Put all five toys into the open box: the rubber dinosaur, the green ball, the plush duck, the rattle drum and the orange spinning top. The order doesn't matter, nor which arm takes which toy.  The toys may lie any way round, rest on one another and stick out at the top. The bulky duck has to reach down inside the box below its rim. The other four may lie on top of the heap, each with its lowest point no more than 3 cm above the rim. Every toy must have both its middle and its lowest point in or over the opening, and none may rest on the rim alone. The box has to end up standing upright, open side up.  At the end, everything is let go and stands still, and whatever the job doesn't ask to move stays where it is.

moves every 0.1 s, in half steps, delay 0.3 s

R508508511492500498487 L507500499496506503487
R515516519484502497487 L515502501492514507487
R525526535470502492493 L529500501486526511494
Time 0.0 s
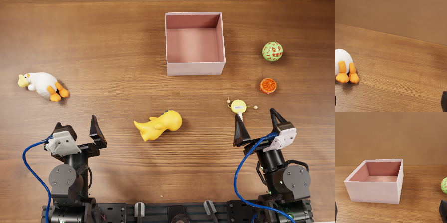C572 R558671306477501597597512523096 L441680302487517598598485516095

R529516541469500491500 L538494500483536516500
R530504548468498489500 L547484500484542519500
R527502549470494488500 L553480501484548519500
R528502552470494488500 L555482500483550521500
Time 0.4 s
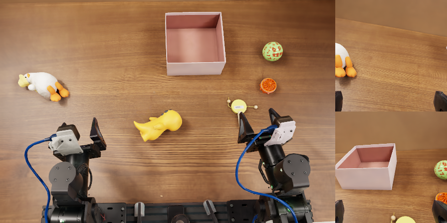C572 R563679310483520596598513515083 L443683302493526596599489510083

R530502552471494486500 L555482500485550522500
R528502552473494487500 L555482500485550522500
R531500551476496486500 L551482500486548520500
R532500549477498487500 L551482500488548521500
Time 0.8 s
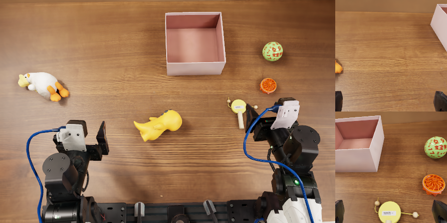C572 R569685317485544589599512511083 L450684302511539592599498489083

R536498551477498487500 L551480500488550521500
R538498550479500488500 L551480500488550521500
R540496550482502487500 L551478500489550519500
R540498546485502486500 L551480500489550519500
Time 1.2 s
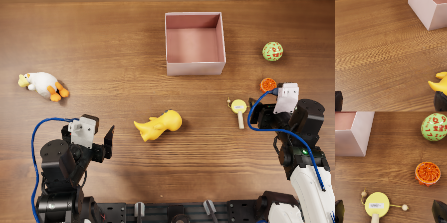C572 R573692323486563577599511510083 L456685302525552581595504468083

R539500543485504486500 L550480502491548518500
R539498543485504486500 L549480504491548518500
R537498542486504489500 L547480503489548517500
R538496541488504488500 L547480505489548517500
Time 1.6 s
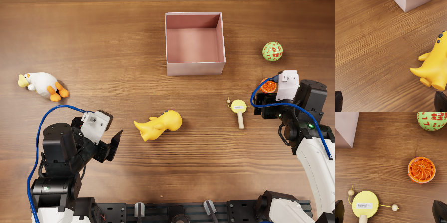C572 R576695329488574567599508509083 L463685301537565566584506447083

R535498537488504488500 L547482505490548515500
R534496534490504489500 L543484503491544514500
R531496533491504491500 L540480504492542512500
R527492526497502492500 L528480507499530506500
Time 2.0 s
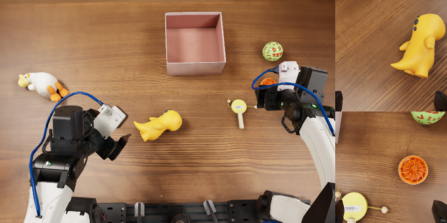C572 R579697332491581559600506507083 L468686300543575550572505430083

R525492526499502493500 L525482508500526504500
R524492523496502494500 L525484503497524505500
R523492522498502495500 L526484506498522504500
R522492524498502495500 L523486507498522504500
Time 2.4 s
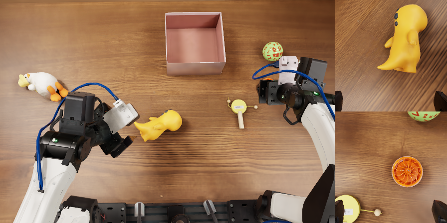C572 R582699335494585553600504506083 L473686300545582535557503418083

R523492522496502494500 L522488504496522505500
R521492521498502495500 L522488504496522505500
R519490520503502495500 L522486506498520504500
R516488517504502495500 L517486506501516503500
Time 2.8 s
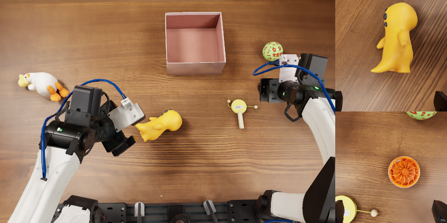C572 R583700336494587549600503506083 L476686300545585526549500413083

R516488517 L513488506504510502500
R516488517 L508488506504506500500
R515488516 L505488507503504499500
R511490514 L505488507
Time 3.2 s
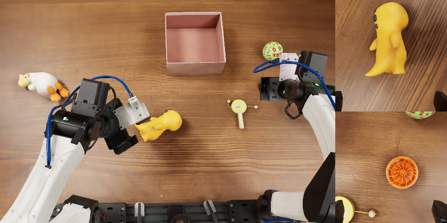C572 R583700336495587548600502506083 L478686300545587520543499410083

R507494508 L505488507
R505496507 L505492504
R503498504 L504496502
hold
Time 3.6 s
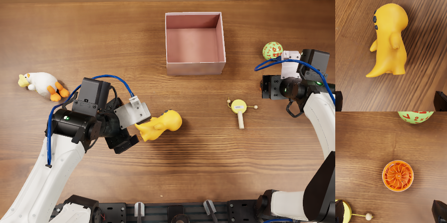C572 R585699338497587550600501505083 L479685300545587521542500409083

hold
hold
hold
R503516508
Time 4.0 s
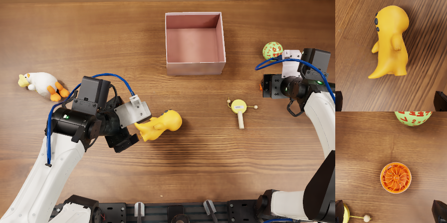C572 R585698338497587550600501505083 L479685301545587521541501409083

R507532517
R509548518
R509552513
R506550510
R505548507
R503548504
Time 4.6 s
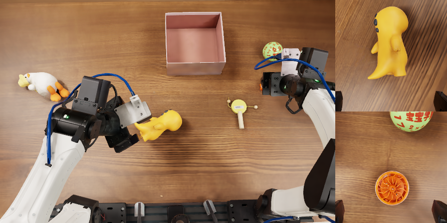C572 R587704343498586552600500505083 L479685301546587521541500409083

R501550498495500502500
R498548495493500501500
R494548488492498503500
R494538484492498503500
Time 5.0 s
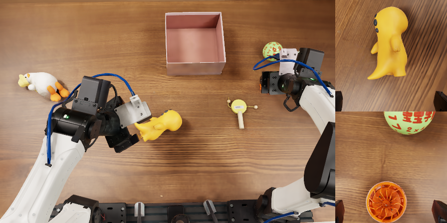C572 R588709347498585553600499505083 L479685301546587521541500409083

R493536483493500501500
R494536484495500502500
R492538480492500503500
R490542475489500504500
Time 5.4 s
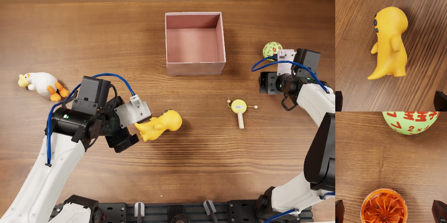C572 R589712348498585553600499505083 L479685301546587521541500409083

R491540478492500503500
R491536478492500503500
R490538475489500504500
R491536478490500502500
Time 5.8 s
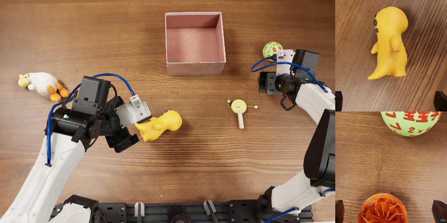C572 R589715349498584553600499505083 L479685301546587521541500409083

R491532478492500503500
R491528478492500503500
R489526477492500503500
R489526477492500503500
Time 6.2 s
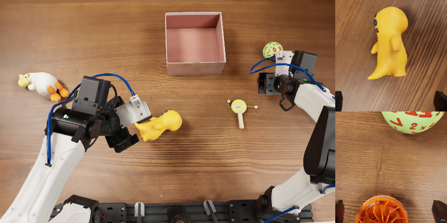C572 R589717349498585553600499505083 L479685301546587521541500409083

R489524477492500503500
R490524475492500503500
R490520480494500504500
R492512489
R495504496
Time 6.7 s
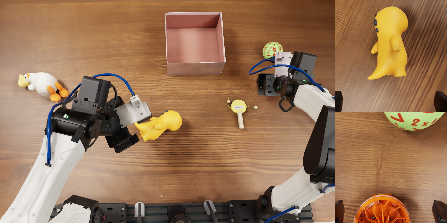C572 R589718348498586552600499505083 L479685301546587521541500409083

hold
hold
hold
R498500499500500500460
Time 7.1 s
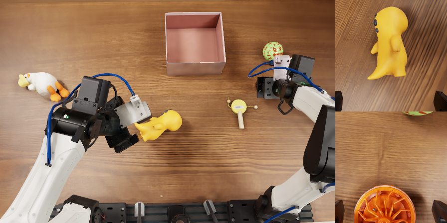C572 R588720346498587550600500505083 L479685301546587521541500409083

R498500499500500500460
R500500500500500500460
R500498500500500500460
R500498500500500500460
R500498500500500500460
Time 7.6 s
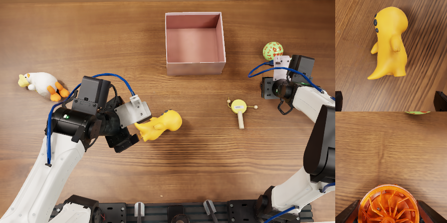C572 R588720346498587550600500505052 L479685301546587521541500409083

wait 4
R501474507507500499490
R503448512512500497490
R491408518512500497490
R480372524514500498490
R466372557520500496490
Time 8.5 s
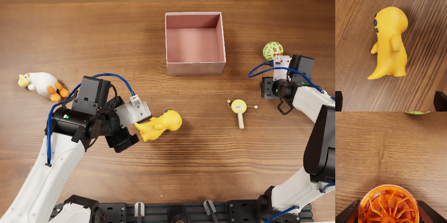C572 R588720346498587550600500505051 L479685301546587521541500409083

R455386583522500495490
R447416581517500497490
R466444557510502498490
R466462557507504499490
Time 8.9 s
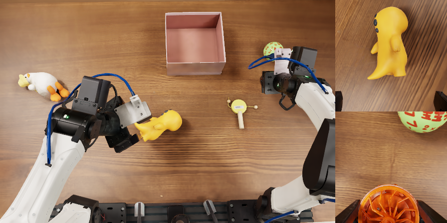C572 R582706349497586552600500507051 L479685301546587521541500409083

R459474558505504498490
R445470571507504499490
R457470557507504499490
R459468558507504499490
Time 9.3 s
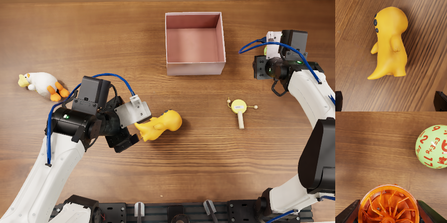C572 R575700357496584554600500507051 L479685301546587521541500409083

R456466559505504498490
R442464570507504499490
R453468555509504500490
R454470553509504500490
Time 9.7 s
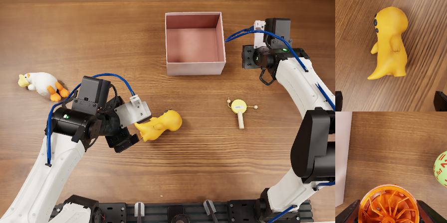C572 R566698365496584554600500507051 L479685301546587521541500409083

R449470555507504499490
R437466565507502499490
R449470551507502499490
R450468549509504500490
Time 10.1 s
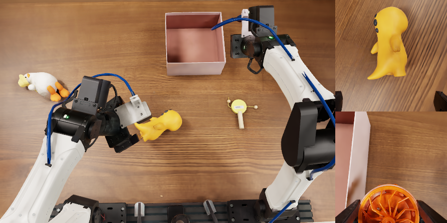C572 R557695372496583555600500507051 L479685301546587521541500409083

R447468550509504500490
R434466559509504500490
R445472545509502500490
R445472545509502500490
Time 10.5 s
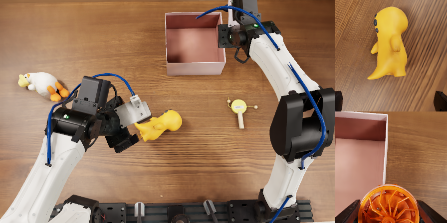C572 R548692379496583556600500508051 L479685301546587521541500409083

R442470545509504500490
R431468555511504501490
R445476540509504500490
R446498538508502502490
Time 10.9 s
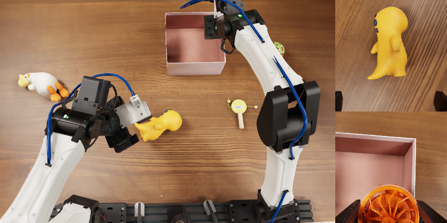C572 R538689385495582557600500509051 L479685301546587521541500409083

R448516539508504502490
R455524538507504499490
R466548524
R483560516
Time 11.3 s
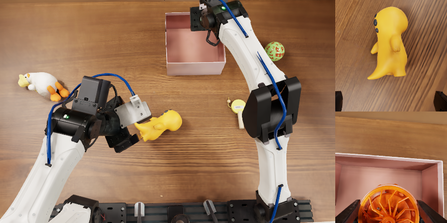C572 R528689391494580559600501509051 L479685301546587521541500409083

R497550512504504500490
R505572503
R505580504
R504566502
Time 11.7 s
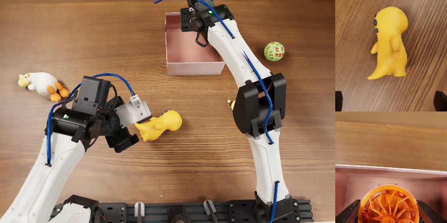C572 R523697393493579561600501509051 L479685301546587521541500409083

R505570498495502496490
R505568503
R505566503
R504568500
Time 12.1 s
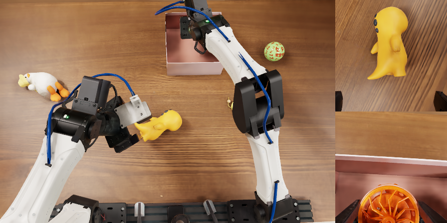C572 R523706393494579561600502508051 L479685301546587521541500409083

R505556498
R504544500
R505528503
R505520503
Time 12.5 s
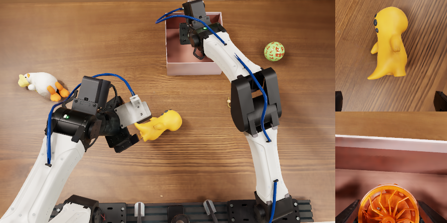C572 R523715393494579561600502508051 L479685301546587521541500409083

R504516502
R504516502
R505514503
R505514503
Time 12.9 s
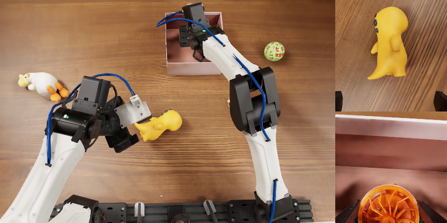C572 R523716393494579561600502508051 L479685301546587521541500409083

R504512502501502498516
R502508501501500498516
R502504501501500498514
R502500501
R499478502504500500500
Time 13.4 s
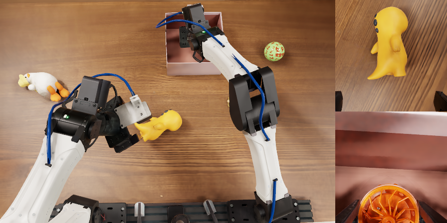C572 R523718394495579561600501508066 L479685301546587521541500409083

R497456505508500502500
R497426501510500503500
R496394498513498504500
R495366487513498506500
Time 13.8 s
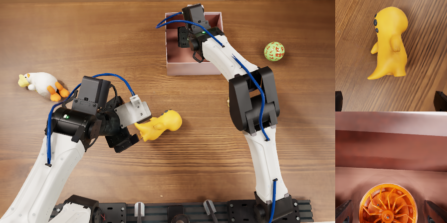C572 R523718394495579561600500507066 L479685301546587521541500409083

R495338482513498506500
R491354491514498507500
R490356480516498508500
R490362462513498506500
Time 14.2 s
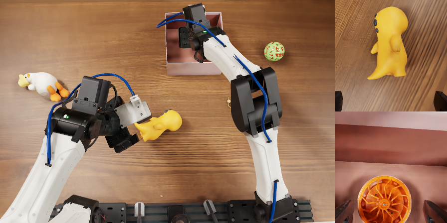C572 R525712391496580560600499507066 L479685301546587521541500409083

R493356432511500505480
R494346420513500506480
R495372442514500507490
R498380439513500506500
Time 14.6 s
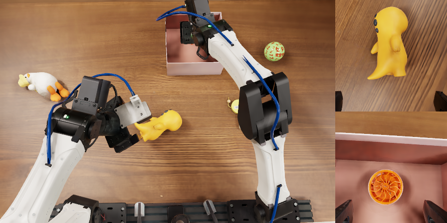C572 R525699385496579561600500508056 L479685301546587521541500409083

R503390424509502504500
R504384404507502503500
R501364402513500506500
R502366412514502507500
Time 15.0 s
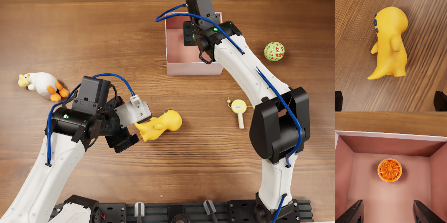C572 R525686374495579561600499508047 L479685301546587521541500409083

R504382422512502508500
R505420449508502506500
R504450473506502505500
R502468486505502503500
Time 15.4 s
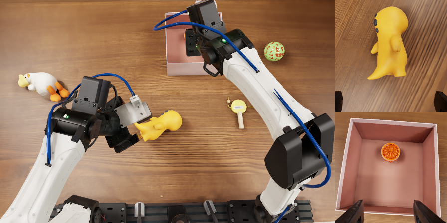C572 R525672361495578563600500509047 L479685301546587521541500409083

R502472486
R502470487505500503500
R502470487
R501468489505500504500
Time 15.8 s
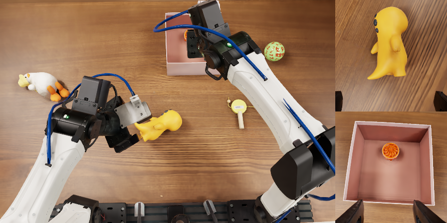C572 R525668358495577564600500508047 L479685301546587521541500409083

R500472491505500504500
R499482497
R498492499
hold
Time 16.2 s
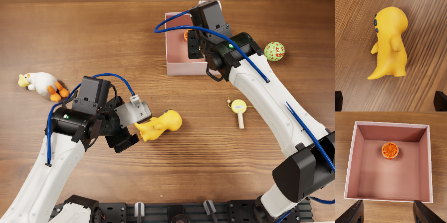C572 R525665356494576565600501508047 L479685301546587521541500409083

hold
L517514506
L533528514
L543544516
L541560511494496504500
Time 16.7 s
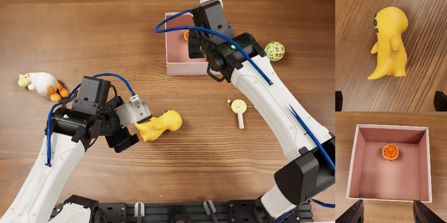C572 R525664356494576565600501507047 L480684301546586521540501408083

L538566505491494505500
L534568503489494504500
L526566501489492504500
L521566502491492505500
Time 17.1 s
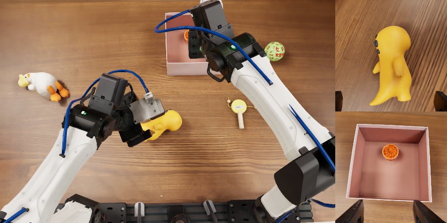C572 R525664356494576565600501507047 L489689306548585523537503407083

L512568497491492505500
L507568495490494506500
L500568491492494507500
L498564490493496505500
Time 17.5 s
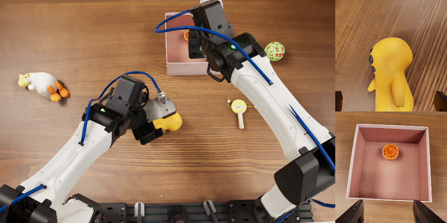C572 R525664356494576565600501507047 L496697308549584522538502408083

L494560488493496505500
L494558488493496505500
L493544488493496505500
L491542487493496505500
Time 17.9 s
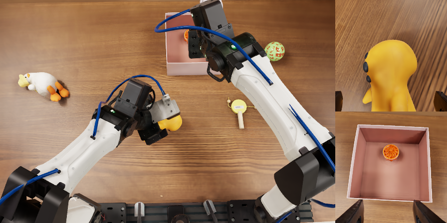C572 R525664356494576565600502508047 L498704309548585522539502408083

L492538489496496505500
L491538487496498505500
L492538485493498505500
L493538488496498505500
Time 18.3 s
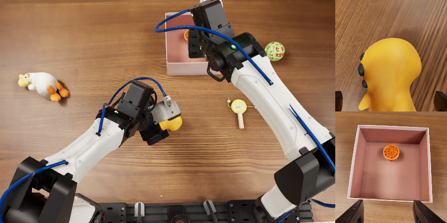C572 R525664356493575565600502508047 L498707310548585522539501408083

L493534488496498505500
L490534484495498506500
L491534487495496506500
L491532487496496505500
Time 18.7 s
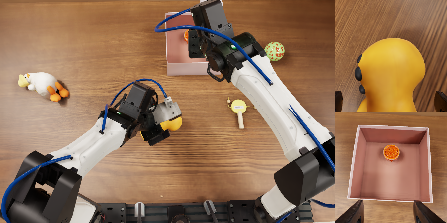C572 R525664356493575565600502508047 L499711310548585522539502408083

L489528486494496504500
L487524485494498504500
L489522486494498504500
L489520486496498505500
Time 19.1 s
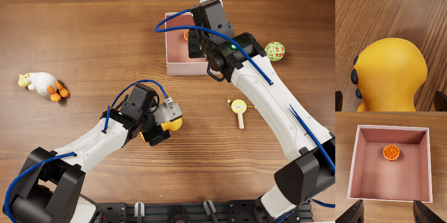C572 R525664356493575565600502508047 L499712310548585522539502408083

L489520486496498505500
L489516490
L494510495
L496506498
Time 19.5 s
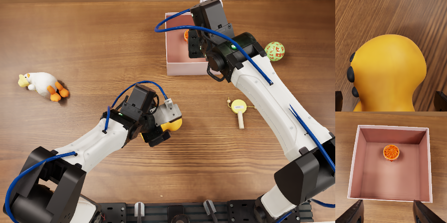C572 R525664356493575565600502508047 L499713309547586521539501408083

hold
hold
hold
hold
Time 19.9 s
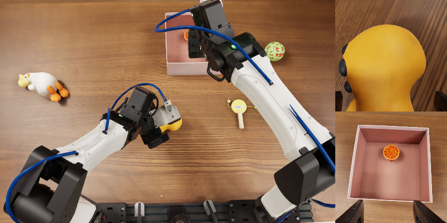C572 R525664356493575565600502508047 L498715308546586520540500408083

hold
L500500500500500500460
L500500500500500500460
L500500500500500500460
L501498498498500499460
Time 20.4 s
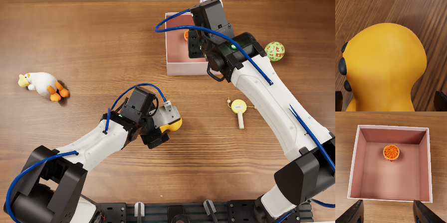C572 R525664356493575565600502508047 L498715308546587521540501408062

L501498498498500499460
L501498498498500499460
hold
hold
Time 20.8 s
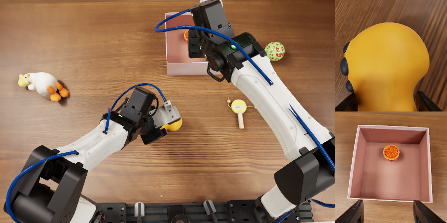C572 R525664356493575565600502508047 L498715308545587521540501409051

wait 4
L502496501
L502496501
L502498501
L503496504
L504498502
L504498502
L501498503
R514516485496500498500 L501498503
R527530467492500498500 L502498501
R542546445487500498500 L504498502
R552540434489500499500 L501498503
R547516449
R550514451496502503500
